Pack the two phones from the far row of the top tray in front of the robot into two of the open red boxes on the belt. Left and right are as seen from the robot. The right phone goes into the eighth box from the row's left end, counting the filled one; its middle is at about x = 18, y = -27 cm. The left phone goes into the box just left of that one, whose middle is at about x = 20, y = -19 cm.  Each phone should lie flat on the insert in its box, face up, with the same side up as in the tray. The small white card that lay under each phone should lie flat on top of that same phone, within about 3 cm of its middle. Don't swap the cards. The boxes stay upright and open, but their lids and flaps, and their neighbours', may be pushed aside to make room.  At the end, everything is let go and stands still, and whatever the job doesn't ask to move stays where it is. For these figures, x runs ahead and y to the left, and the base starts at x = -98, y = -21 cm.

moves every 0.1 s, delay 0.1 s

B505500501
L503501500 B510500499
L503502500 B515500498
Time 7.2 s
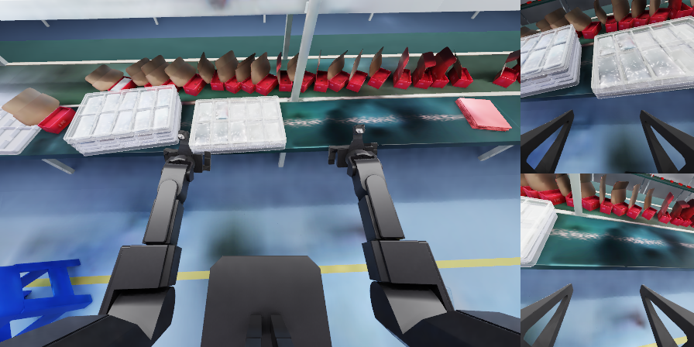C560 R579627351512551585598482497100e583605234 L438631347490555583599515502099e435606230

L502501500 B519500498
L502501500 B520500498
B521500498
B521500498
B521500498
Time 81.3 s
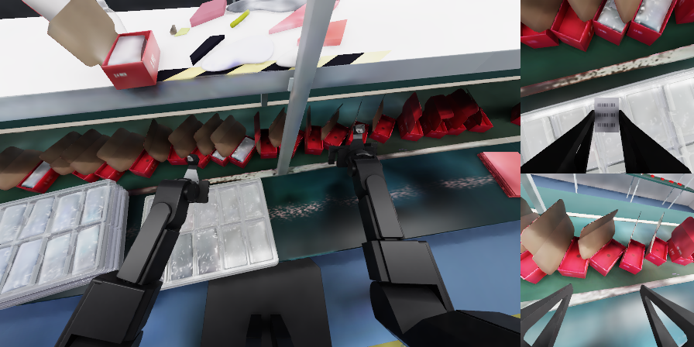C560 R580627350513551585598482496100e583606232 L453638312505590543600499490035e423602218

L510498530500511502500
L510497531501511501500
L512499531500513501500
L509499530500511502500
L509498533501509501500
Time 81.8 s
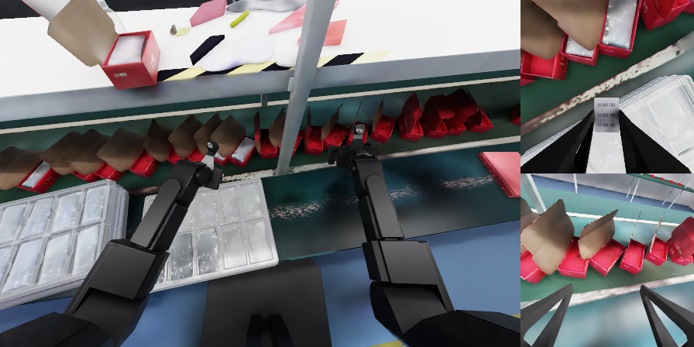C560 R580627350513551585598482496100e583606232 L463638325514590540594500467035e422601234

L512500532500508501500
L514501535499508501500
L510498525500505499500e501492529
L512499525
L514502529500502500500
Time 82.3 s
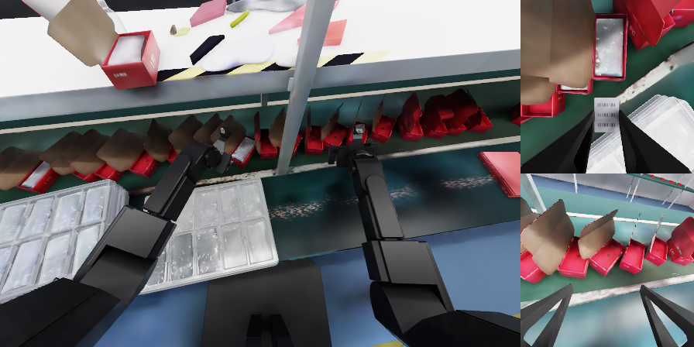C560 R580627350513551585598482496100e583606232 L469638338519590538589500455035e423598251

L519505534
L513497528501501500500
L510499526
L511503529
L516505529
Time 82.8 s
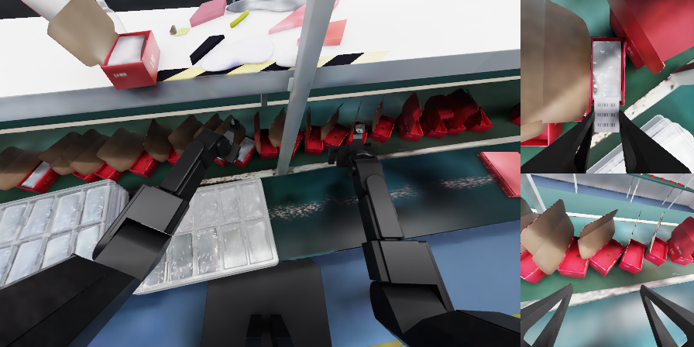C560 R579627350513551585598482496100e583606232 L476642351520591537589500454035e430595263

L512496525
L506499520
L504505517
L505505513
L505501514
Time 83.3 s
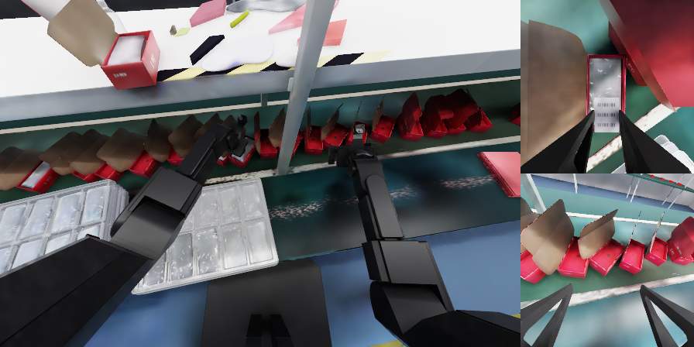C560 R580627350513551585598482496100e583606232 L481644359520591537589500454035e436592271

L503502513
L502503511
L502500508
L502499508
L502498510
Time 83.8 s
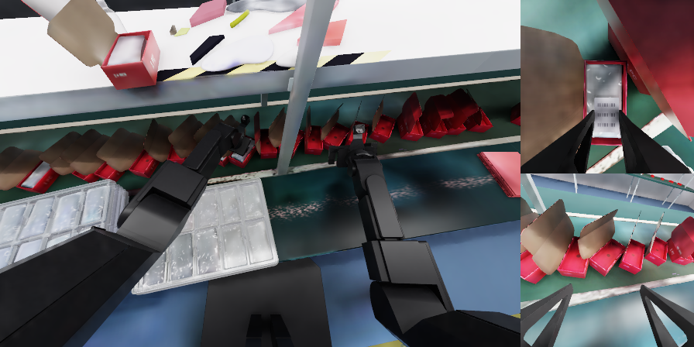C560 R580627350513551585598482496100e583606232 L483647362520591537589499454035e438590275

L502499510
L503499511
L502498508
L500496506
L500495505
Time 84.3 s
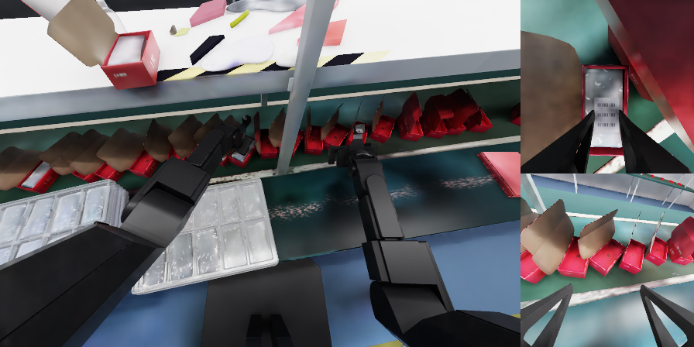C560 R580627350513551585598482496100e583606232 L484649364520591537589499454035e440589277

L500495506
L500495505
L500495505
L500496503
L500498502
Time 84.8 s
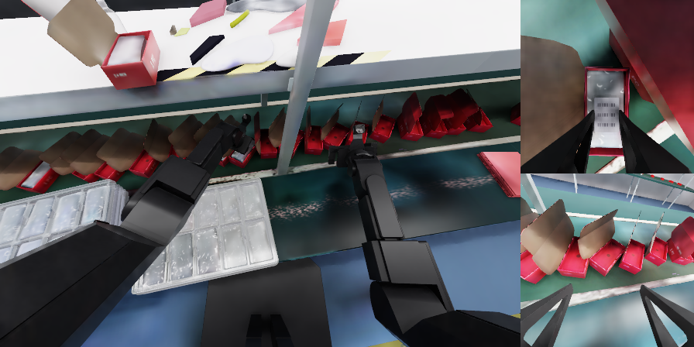C560 R580627350513551585598482496100e583606232 L483648365520591537589500454035e440589278

hold
hold
L500501501
L500503500
L500505500
L500506499
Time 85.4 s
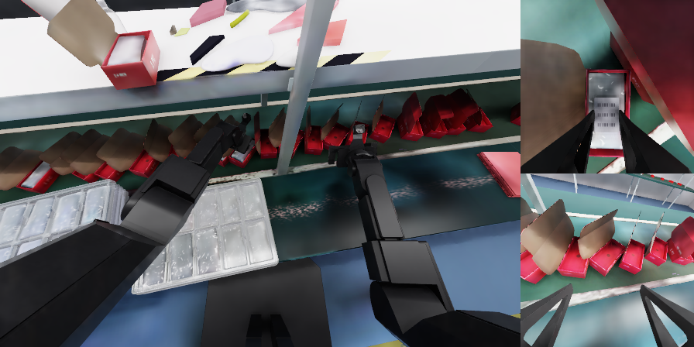C560 R580627350513551585598482496100e583606232 L483648365520590538589500454035e440588278

L501504499500500500514
L500502499500500500510
L500502499500500500505
hold
hold
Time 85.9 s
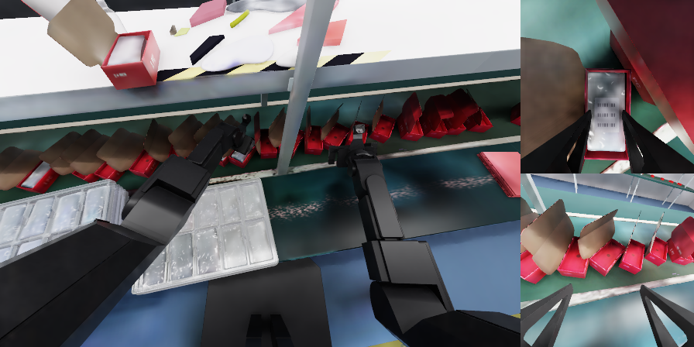C560 R580627350513551585598482496100e583606232 L483649365520590538589500454045e440588278

L500502498
L500502499
L500502499
L500502499
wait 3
L501495499
L500490499
L498477497
L496465496503500498500
L488470486507500496500
L475480477509499496500
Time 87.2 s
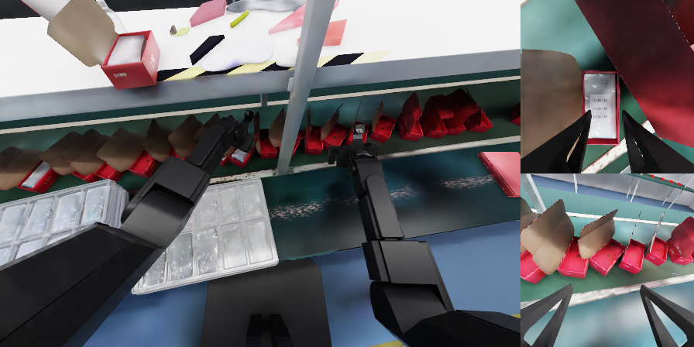C560 R580627350513551585598482496100e583606232 L486641363521590538588500452045e439590275

L471489468507499496500
L482491478505500497500
L484484484507500498500
L483481484507500497500
L479482482507499497500
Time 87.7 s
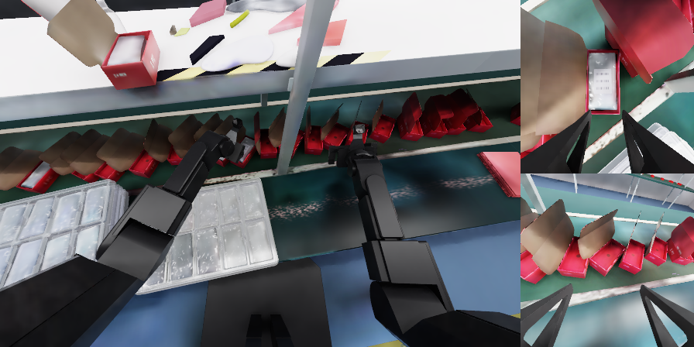C560 R580627350513551585598482496100e583606232 L478638351525585546588500452045e429596260

L480491480505499498500
L487490485504500498500
L488488490504500498500
L488488493504500499500
L488491492503499500500
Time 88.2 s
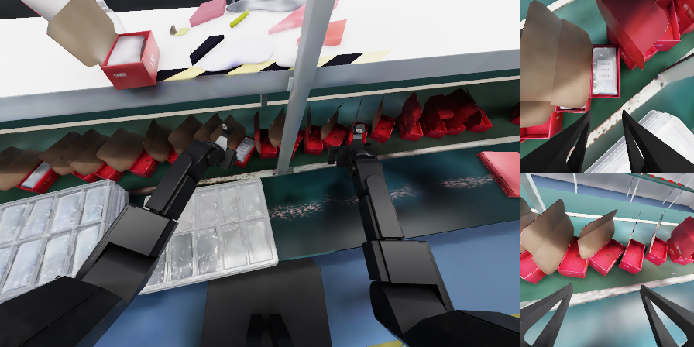C560 R580627350513551585598482496100e583606232 L473635343528582551588500453045e423598249

L490493493503499499500
L490492494503500499500
L488493493
L488492494503500500500
L492493496
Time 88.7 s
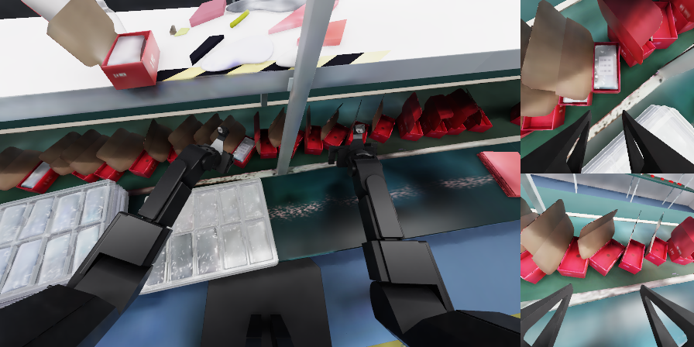C560 R580627350513551585598482496100e583606232 L471634340528580553588500453045e421598246

L493495498
L493494500
L494494500
L493494500
L493494500
L495496499
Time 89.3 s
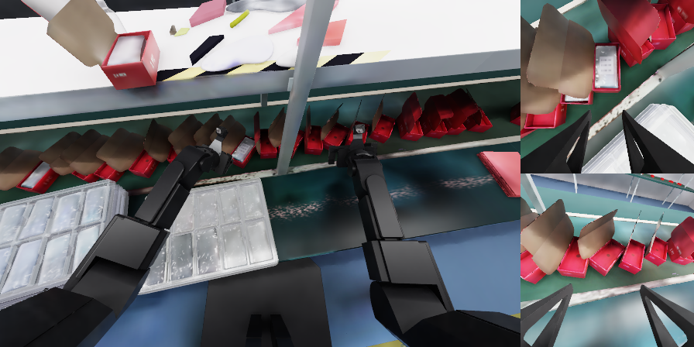C560 R580627350513551585598482496100e583606232 L470633340528579554588501452045e420598245

L498499499
hold
hold
hold
hold
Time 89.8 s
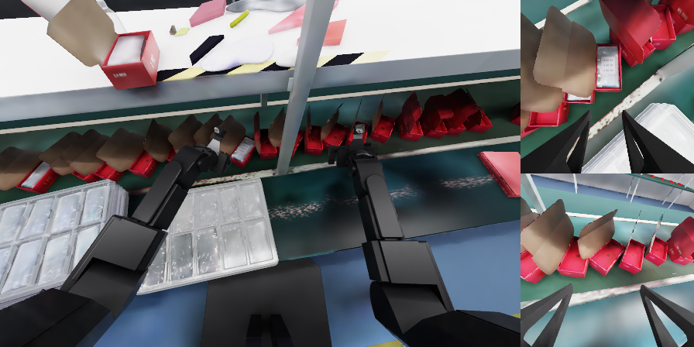C560 R580627350513551585598482496100e583606232 L469633340528579554588501453045e419598244

hold
hold
hold
hold
hold
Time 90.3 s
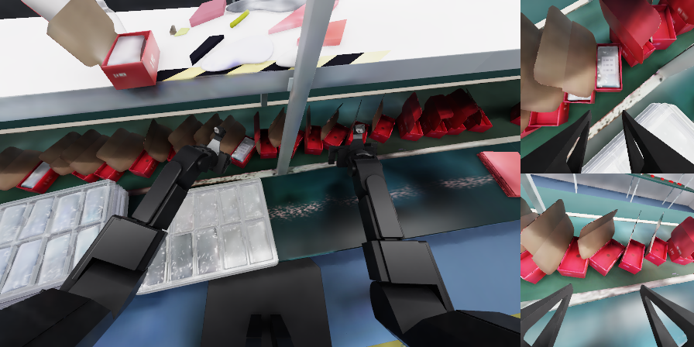C560 R580627350513551585598482496100e583606232 L469633340528579554588501453045e419598244

hold
hold
hold
hold
hold
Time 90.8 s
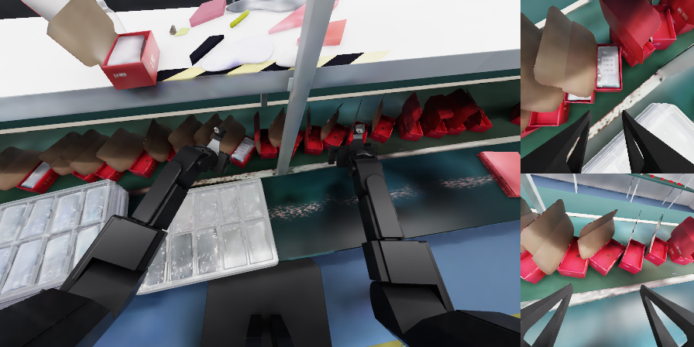C560 R580627350513551585598482496100e583606232 L469633340528579554588501453045e419598244

done
